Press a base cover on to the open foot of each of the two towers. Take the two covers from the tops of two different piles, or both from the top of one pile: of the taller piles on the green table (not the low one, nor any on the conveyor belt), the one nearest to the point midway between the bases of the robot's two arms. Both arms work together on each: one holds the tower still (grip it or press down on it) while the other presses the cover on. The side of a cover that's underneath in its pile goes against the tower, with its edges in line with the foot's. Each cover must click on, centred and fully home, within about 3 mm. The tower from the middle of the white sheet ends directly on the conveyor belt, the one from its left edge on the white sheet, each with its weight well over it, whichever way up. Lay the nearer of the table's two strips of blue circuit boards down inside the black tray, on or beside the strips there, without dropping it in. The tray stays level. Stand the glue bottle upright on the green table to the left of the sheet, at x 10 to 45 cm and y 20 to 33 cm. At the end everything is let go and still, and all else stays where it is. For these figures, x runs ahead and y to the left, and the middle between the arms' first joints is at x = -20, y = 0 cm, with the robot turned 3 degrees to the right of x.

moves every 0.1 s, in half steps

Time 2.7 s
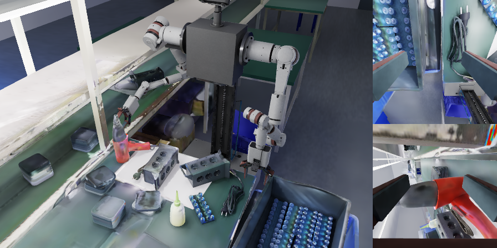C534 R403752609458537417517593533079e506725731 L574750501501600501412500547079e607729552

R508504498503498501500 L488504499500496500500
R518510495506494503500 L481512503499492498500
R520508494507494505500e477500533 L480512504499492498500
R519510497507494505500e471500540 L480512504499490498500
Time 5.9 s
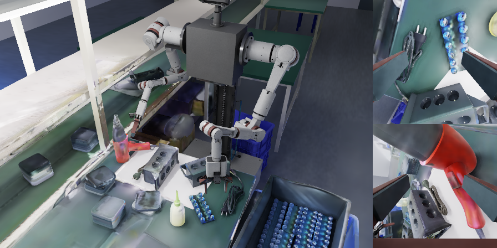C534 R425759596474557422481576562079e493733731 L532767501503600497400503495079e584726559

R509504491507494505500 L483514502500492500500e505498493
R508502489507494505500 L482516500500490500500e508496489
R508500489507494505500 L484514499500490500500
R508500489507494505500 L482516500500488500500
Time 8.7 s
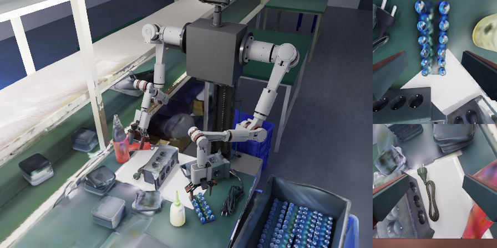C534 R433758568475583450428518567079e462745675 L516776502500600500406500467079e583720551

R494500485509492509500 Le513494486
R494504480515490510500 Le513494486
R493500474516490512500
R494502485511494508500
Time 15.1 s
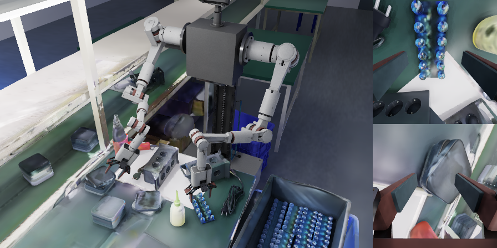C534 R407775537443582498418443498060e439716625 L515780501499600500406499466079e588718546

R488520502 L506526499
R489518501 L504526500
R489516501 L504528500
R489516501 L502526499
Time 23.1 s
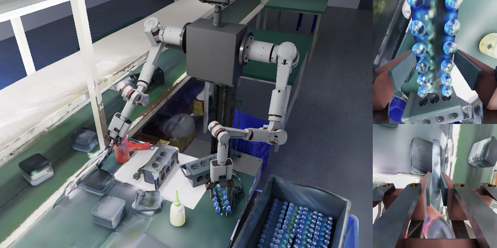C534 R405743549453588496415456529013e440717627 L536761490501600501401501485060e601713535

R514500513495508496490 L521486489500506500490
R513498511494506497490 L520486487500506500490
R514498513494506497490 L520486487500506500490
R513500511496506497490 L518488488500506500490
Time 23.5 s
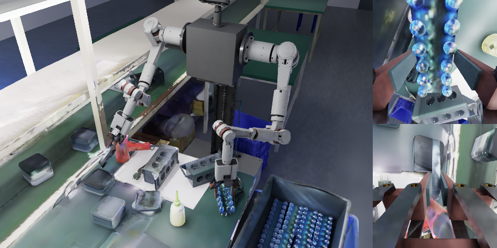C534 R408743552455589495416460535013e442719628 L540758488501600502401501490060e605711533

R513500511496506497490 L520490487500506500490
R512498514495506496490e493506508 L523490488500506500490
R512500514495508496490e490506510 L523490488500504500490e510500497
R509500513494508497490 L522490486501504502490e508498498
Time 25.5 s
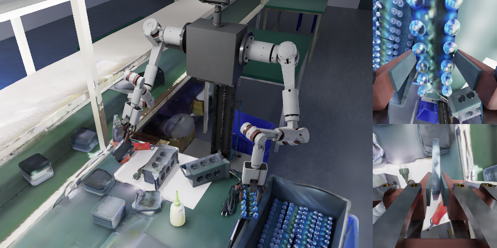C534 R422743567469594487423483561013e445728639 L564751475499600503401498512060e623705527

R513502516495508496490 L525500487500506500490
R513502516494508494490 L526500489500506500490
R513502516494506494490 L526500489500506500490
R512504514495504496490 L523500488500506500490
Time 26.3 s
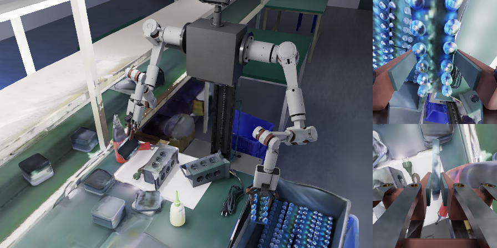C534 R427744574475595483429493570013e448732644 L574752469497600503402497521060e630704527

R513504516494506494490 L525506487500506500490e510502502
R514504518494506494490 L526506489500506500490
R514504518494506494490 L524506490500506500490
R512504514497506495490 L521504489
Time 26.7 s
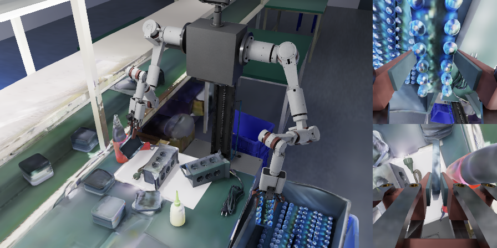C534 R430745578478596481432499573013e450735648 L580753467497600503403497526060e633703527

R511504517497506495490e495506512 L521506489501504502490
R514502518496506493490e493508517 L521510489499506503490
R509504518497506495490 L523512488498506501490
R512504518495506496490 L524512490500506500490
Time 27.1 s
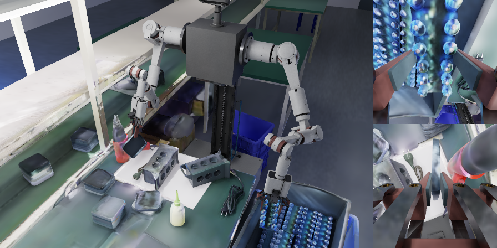C534 R432745581481596480435503576013e451736650 L583755464496600502405496529060e636703527

R514504518496506493490 L524512490500506500490
R514504518496506493490 L523512488500506500490
R514504518494506494490 L523512488500506500490
R513504516497506495490e496508518 L519510490
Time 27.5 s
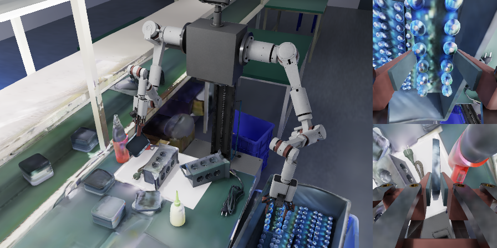C534 R436747585486596477439510579013e454738655 L589758462496600502406496534060e640702527

R511504517499506494490e492506515 L519512492499504498490
R509504518497506495490 L518516491499506498490
R514504518496506493490 L518520491500506500490
R514506518498506492490 L519520490500506500490
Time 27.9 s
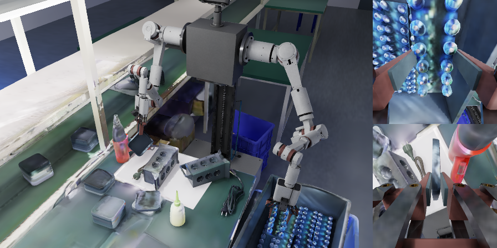C534 R438747589489596476443514581013e455740658 L592761459496600502408496538060e642702528

R512506518498506492490 L519518490499506498490
R514504518496506493490e500508521 L519518490499506498490
R514504518496508493490e496508522 L518520491499506498490
R507504514497506495490 L514514493500504500490
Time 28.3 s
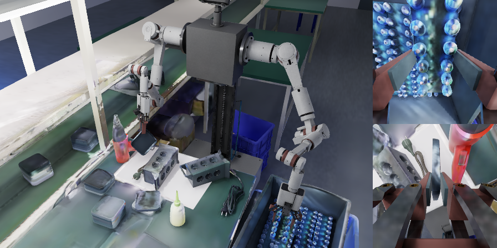C534 R442748592493596474448519583013e456741662 L596765457497600501409497542060e643702528

R510504515499504494490 L512516493500504500490
R513504516498506492490 L513522491497506499490
R513504516498506492490 L511524492499506498490
R514506518500506491490e499506519 L512524493499504498490
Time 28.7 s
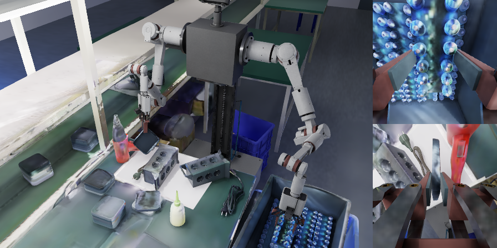C534 R444749596498596473453523585013e459742666 L599770455498600501411498546060e644702529

R514504518498506492490e495506521 L511522492499504498490
R511504517499506494490 L511522492499506498490
R513506516498508492490 L514524493
R508504511499504494490 L509516495500502500490
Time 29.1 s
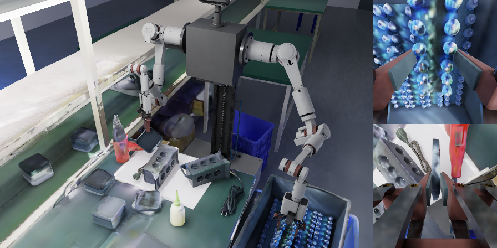C534 R447750599502596472458527587013e460743669 L601774454499600500413499548060e645703529

R511504512501504493490e498504513 L504516498
R515504515500508491490e500504518 L502524499
R514504518499510489490 L503528501
R517506518500508487490 L503528501500502500490
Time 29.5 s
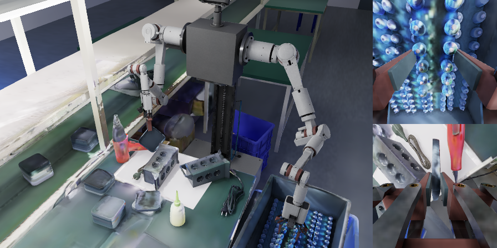C534 R450751602508595471465530589013e462744673 L602779453499600499413499549060e645704530

R518506517501508488490 L500528500
R510504510501506493490e495504516 L501516502e489510506
R513504511502506490490e492504515 L501512502
R517506516501510486490 L498516501
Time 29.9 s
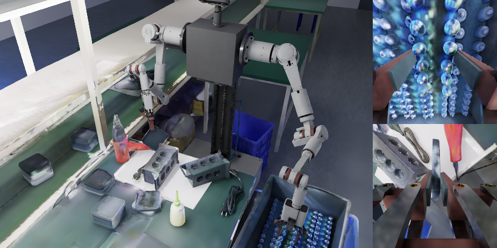C534 R453752605514595471473532591013e464745676 L602783453499600499413499549059e643706531

R520508517502514483490 L500516500
R516506514501510486490 L500512500
R519506510502510483490e504502516 L500504500499500498514
R524508510505516479490e504502516 L500500500499500498505
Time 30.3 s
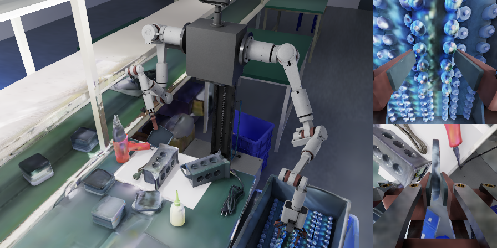C534 R457752607522593470484534593013e468745678 L603785453499600499413500549061e643706531

R517510511505512484490
R521510505507514478490 L500500500500500500512
R526512502507520471490 L500500500500500500514
R516506501504512482490e499502512 L500500500500500500510
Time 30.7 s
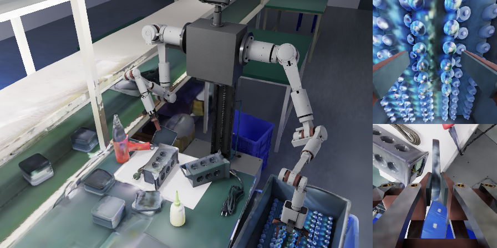C534 R462755609536589471503530595012e473744679 L603785453500600499413500549077e643706531

R509504500504506491490e479506511 L500490500
R504506498503506494490 L500476500
R507506496503506489490 L500472500
R508506498503506489490 L500472500
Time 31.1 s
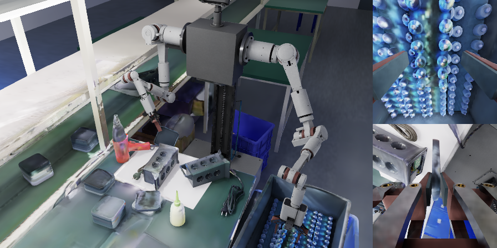C534 R464756608540587472509527596012e471744680 L602782454500600500413500550077e643706531

R508504498504508491490e488504511 L499472498
R508504498504506491490e482504512 L499474498
R504506498502504492490 L496478505500502500500
R506506494502506492490 L490480512500504500500
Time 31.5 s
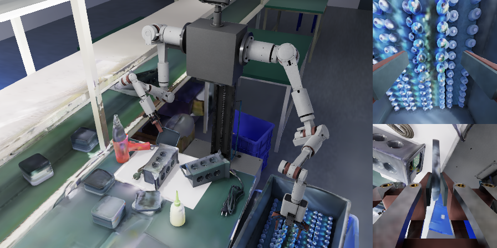C534 R465757608545585472515524596012e470745681 L601776454499600499414500551077e644705530

R506506494504506491490 L490480515497504499500
R506504494503506489490e488502507 L491480516497504499500
R506504494504508491490e484504513 L491482516500506500500
R504508498505506493490 L491480514497504499500
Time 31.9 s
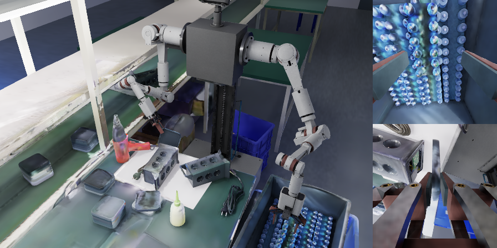C534 R467758607550582472522520596013e470745682 L598771457499600498415501553077e646705531

R505504497502504492490 L492484511
R503504496503504494490 L491488514500504500492
R503506494503506494490e490502507 L489486517500506500492
R503506494502506492490e488504511 L487486518497506499494
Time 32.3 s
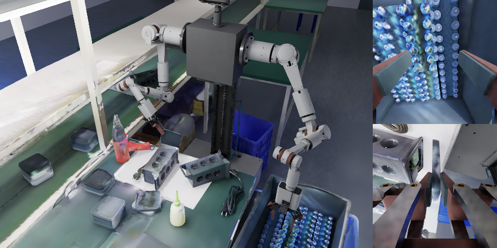C534 R468759605553580471526517595013e469745682 L597768460500600497417501555071e646705531

R503506496502504492490 L485486519
R504504495503506494490 L485486519497504499500
R503506494503506494490 L486486516497506499500
R503506494502504492490 L487486518497506499500
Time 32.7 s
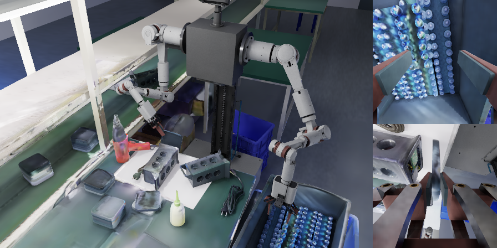C534 R469760604556577471530513594013e470745683 L593764465500600495419503559070e647707533

R504504495503504494490e489502508 L488488516
R503504494503504494490e485504510 L488490516500504500495
R502506495503504494490 L484488517499506498495
R503506494503506494490 L482488517
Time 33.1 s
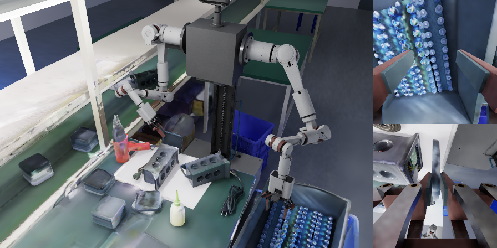C534 R469761603559575471534509594013e469745683 L591762468501600494421505561066e647707533

R503506494502506492490 L482490517498504501500
R502504492502504492490 L483490518498506501500
R502506492503504494490e491502505 L483490518497504499500
R503506494503506494490e490502510 L482488517497504499500e488512504
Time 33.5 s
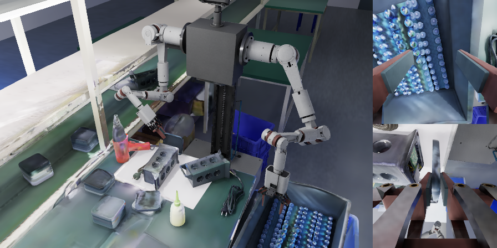C534 R470762601563572470539504592013e469745683 L587759472501600492423506564066e647708533

R500506496502504495490 L485490515
R501506493 L482492517498504501494
R497506490501502497490 L482492517497504499494
R495506487 L480492517499504498500
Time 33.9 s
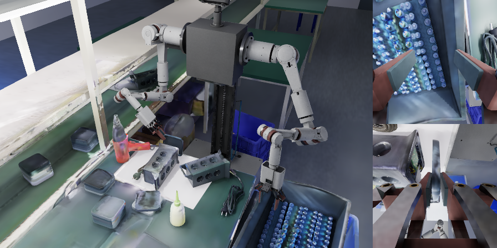C534 R470764600564571470540502592013e468745683 L584758476502600491425507566060e645710534

R495508487502502499490 L480492517500506500500
R496506488503502496490 L480492517
R496506488e483502498 L480492517497504499500
R497506486e482502500 L479492516
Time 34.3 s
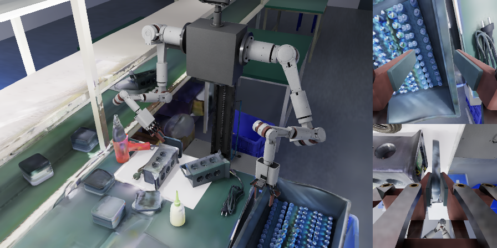C534 R469765597565570470541501591013e466745682 L580756480502599490427508568060e643711534

R494506489 L483492516498504501500
R497502495 L481494515498504501494
L479494516498504501494
L478494518
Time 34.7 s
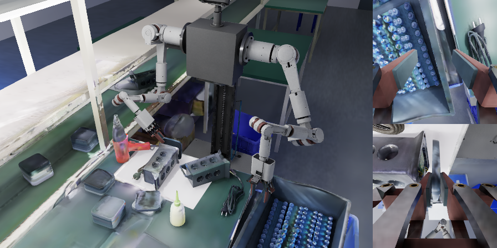C534 R469766596565570470541501591013e465745681 L575755483501599489429509570055e641711534

L480494517499504498500
L480494517
L479494516498504501500
L477496517
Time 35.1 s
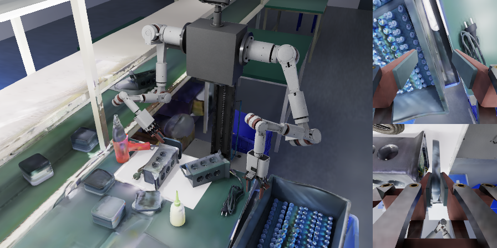C534 R469766596565570470541501591013e465745682 L571754487501599488431510572055e638712534

L482496517498504501500
Re490502507 L482496517498504501494
Re490502507 L480498517497504499494e480512506
L477498517e479512507
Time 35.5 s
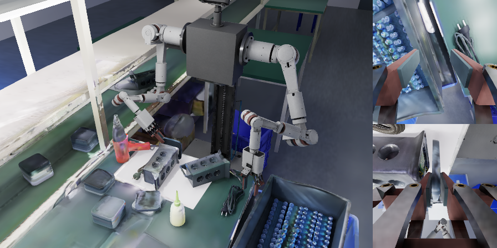C534 R469765595565570470541501591013e464745682 L567752490501599486433511573049e635714535

L476498519500504500500
L478496518498504501500
L478496518498504501500
L478498518
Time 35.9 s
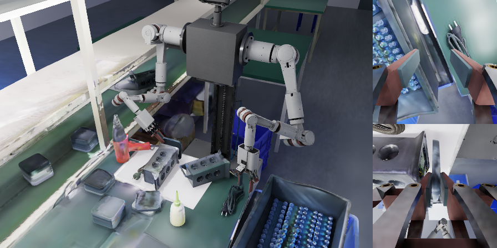C534 R469766596565570470541501591013e464745682 L562752494500599485435511575049e632715535

L481498515498504501500
L481498515498504501494
L482500517498504501494
L481500519
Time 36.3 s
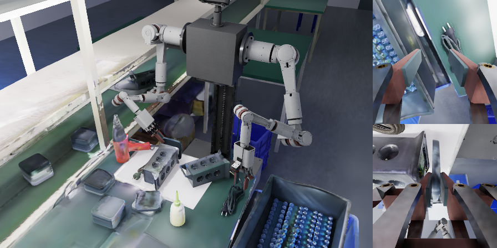C534 R469766596565570470541501591013e464746682 L558751498499599484437512577044e629716536

L481500519498504501500
L478500518
L479500520498504501500
L478498518
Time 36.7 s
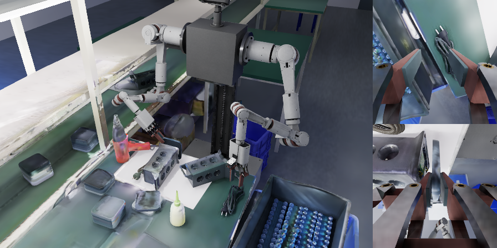C534 R469766596565570470541501591013e464746682 L553751501498598482439513578044e626717537

L482500517500504500500
L482500517498504501494
L481502519498504501494e483514511
L480502522498504501500e482514514
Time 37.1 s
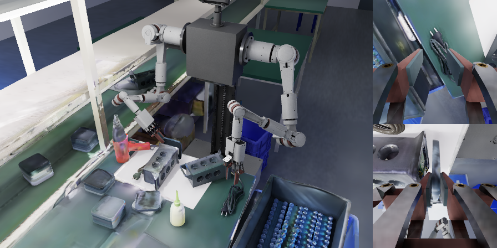C534 R469766596565570470541501591013e464746682 L549751505497598481441514580038e623719538

L480502522499504503500
L481502519498504501500
L481502519498504501500
L480502522
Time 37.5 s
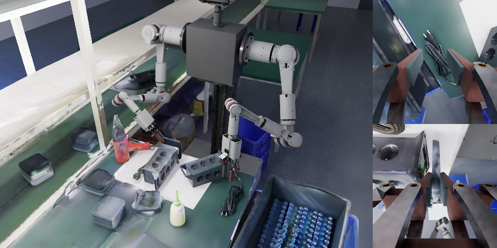C534 R469766596565570470541501591013e464746682 L545752510496598480444514581038e620720539

L483502518498504501500
L483502518498504501494
L483504520498504501494
L482504521499504503500
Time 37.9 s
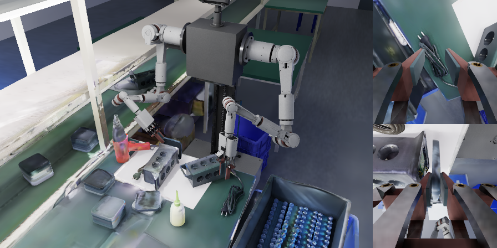C534 R469766596565570470541501591013e464746682 L542752514494598479446515583033e618721541

L483504523499504503500
L483504523498504501500
L482504521498504501500
L482504521497506504500
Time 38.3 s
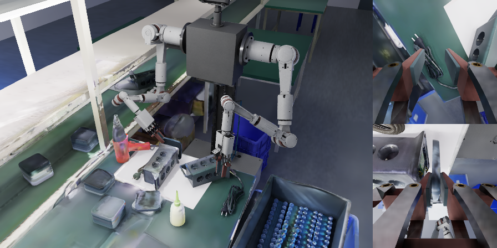C534 R469766596565570470541501591013e464746682 L539753518493597478448515584033e616723542

Re492502506 L485504519
Re492502506 L486504521498504501494
L484504522498504501494
L484506522499504503500e485518524
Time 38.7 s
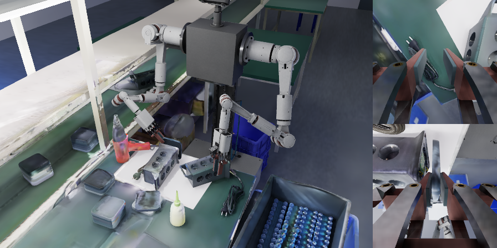C534 R469765595565570470541501591013e463746683 L535754523490597476451516586028e614724544

L484506522499504503500e485520526
L483506527499504503500
L484504525498506501500
L485506524498506501500
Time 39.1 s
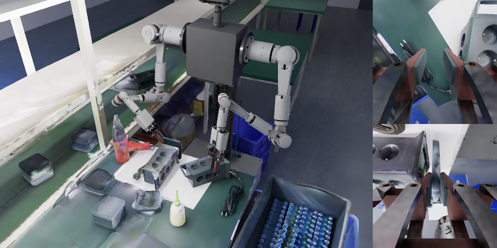C534 R469765595565570470541501591013e463746683 L531755527488596476454516587027e612728548

L485506519e487518527
L486506521499504503494e487522534
L486506525498504505494
L486506525497504504500
